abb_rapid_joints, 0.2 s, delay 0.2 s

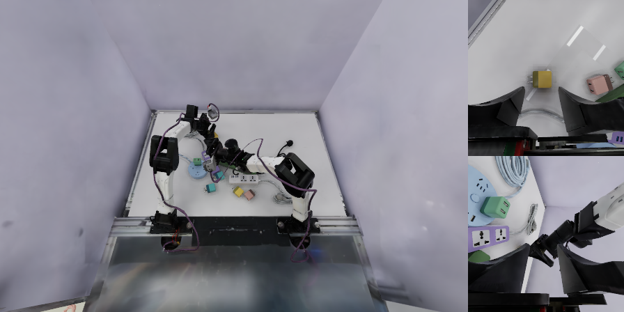R joints 49 112 68 28 -20 -87, 357 142 170, 34 91 -26, 22 19 96, 54. L joints -9 129 100 -22 31 31, 534 149 68, 46 -58 -67, -79 -62 0, 70. Camera -167 11 944, 52 -1 -86, -1 -100 0
T_ROB_R: MoveAbsJ [48.8,111.8,67.7,28.1,-19.8,-87.3], vmax, fine, tool0;
T_ROB_R: g_MoveTo 54.1;
T_ROB_L: MoveAbsJ [-9.3,128.7,100.3,-22.4,30.6,31.3], vmax, fine, tool0;
T_ROB_L: g_MoveTo 69.7;

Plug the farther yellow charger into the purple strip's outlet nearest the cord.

T_ROB_R: g_MoveTo 54.6;
T_ROB_L: MoveAbsJ [-9.3,129.4,98.0,-19.5,30.4,31.2], vmax, fine, tool0;
T_ROB_L: g_MoveTo 68.9;
